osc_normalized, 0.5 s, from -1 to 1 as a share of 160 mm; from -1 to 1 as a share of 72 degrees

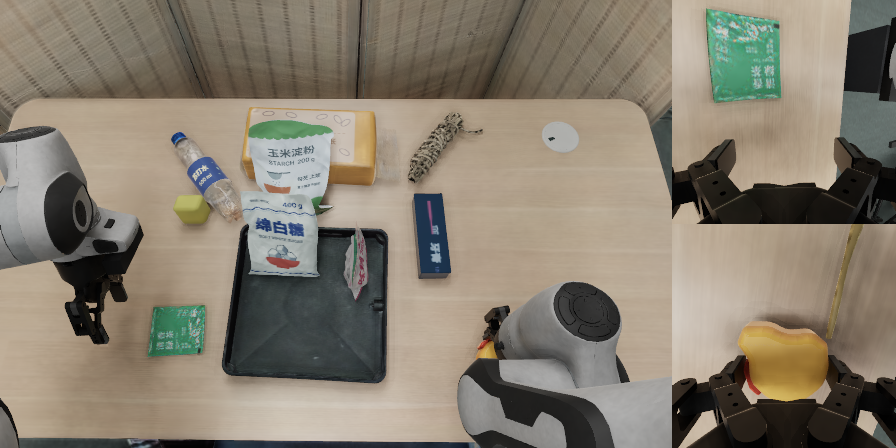R 346 -269 37, -2 0 -100, -97 -24 2, 69. L 360 372 95, -51 -8 -86, -85 -9 51, 85. Camera 216 -9 884, 39 3 -92, 7 -100 0

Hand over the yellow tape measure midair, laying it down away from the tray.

[0.001, 0.002, 0.000, 0.000, 0.000, 0.000, 0.32, -0.001, 0.002, 0.000, 0.000, 0.000, 0.000, -1.00]
